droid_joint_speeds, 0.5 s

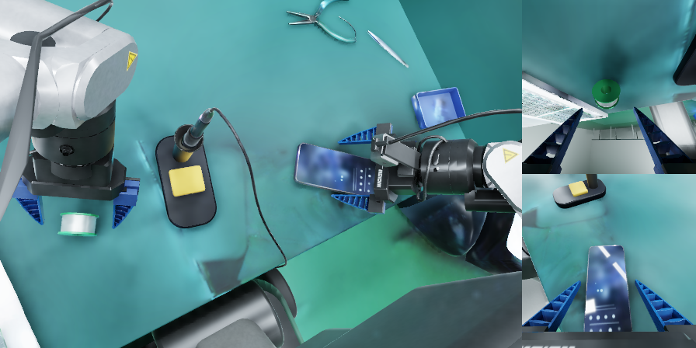R joints 32 -46 -9 -111 95 -54 15, 199 -303 21, 35 50 -79, 82 -58 0, 101. L joints -89 29 -103 -66 -67 -83 -112, 290 146 71, -44 24 -87, -46 -89 -1, 91. Camera 208 110 726, 6 -35 -94, -41 -86 29

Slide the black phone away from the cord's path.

[-0.02, 0.01, 0.02, 0.03, 0.00, 0.01, -0.02, 0.00, 0.00, 0.00, 0.00, 0.00, 0.00, 0.00, 0.00, 0.11]
